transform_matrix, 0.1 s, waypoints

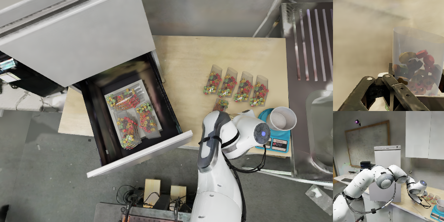R 635 -349 30, 34 28 -90, 28 88 38, 60. Camera 438 -208 952, 24 12 -96, 3 -99 -11
matrix: -0.896 0.281 0.345 0.635 0.383 0.882 0.276 -0.349 -0.226 0.379 -0.897 0.030; gripper: 0.060

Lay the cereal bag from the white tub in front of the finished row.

matrix: -0.901 0.253 0.352 0.633 0.363 0.885 0.291 -0.338 -0.238 0.389 -0.890 0.033
